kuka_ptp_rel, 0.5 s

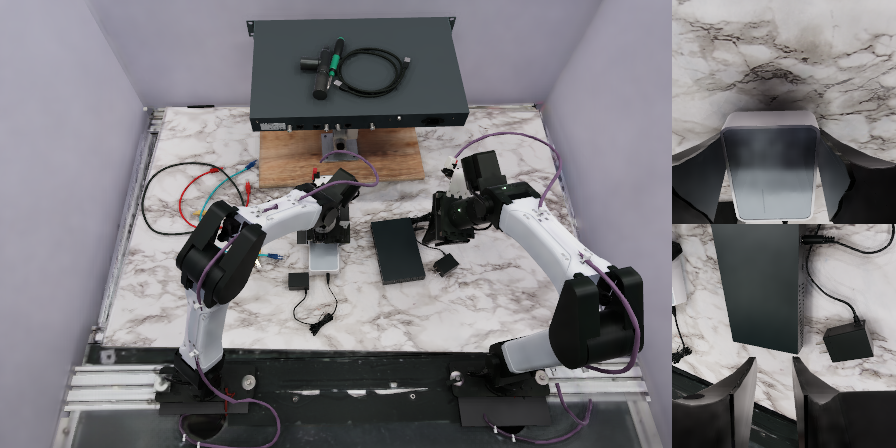R joints 12 82 59 -42 -18 13, 278 -183 119, 31 39 -87, 10 -92 -38, 28. L joints -40 115 78 -35 -13 -38, 330 59 18, 37 0 -93, 1 -100 0, 70. Camera -156 40 965, 49 -1 -87, -2 -100 0

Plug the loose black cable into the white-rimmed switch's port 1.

R: PTP_REL {A1 0.45, A2 0.26, A3 0.16, A4 0.31, A5 0.31, A6 0.57}
R: GRIP(29.0)
L: PTP_REL {A1 0.60, A2 0.41, A3 1.53, A4 -1.35, A5 0.80, A6 1.00}
L: GRIP(89.8)
